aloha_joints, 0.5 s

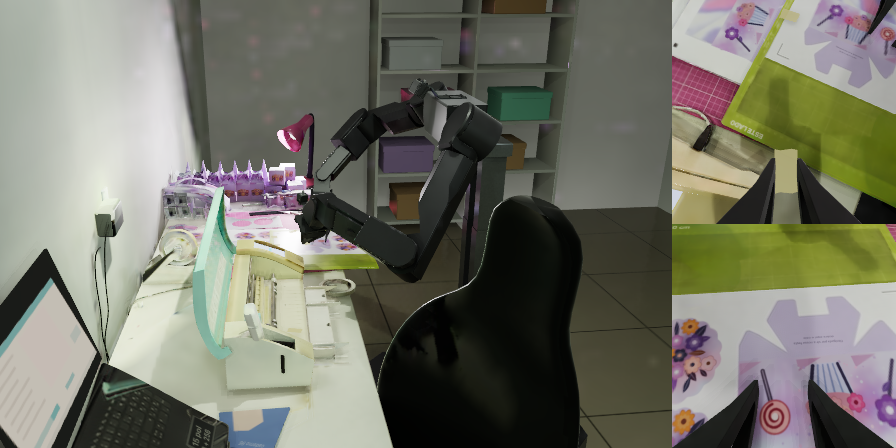R joints -54 55 95 -82 -33 36 -8, 368 -216 20, 10 72 -68, 100 -8 6, 38. L joints 33 -21 -47 96 41 -17 -69, 423 10 105, 27 -50 -82, -90 -44 -3, 16. Camera 502 1789 805, -9 -94 -34, -100 9 0
[0.576, -0.369, -0.822, 1.682, 0.712, -0.292, -1.202, 0.16, -0.951, 0.958, 1.663, -1.430, -0.570, 0.634, -0.139, 0.38]

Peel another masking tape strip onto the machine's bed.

[0.431, -0.404, -0.709, 1.870, 0.582, 0.036, -1.287, 0.11, -0.938, 0.961, 1.673, -1.419, -0.568, 0.631, -0.127, 0.38]
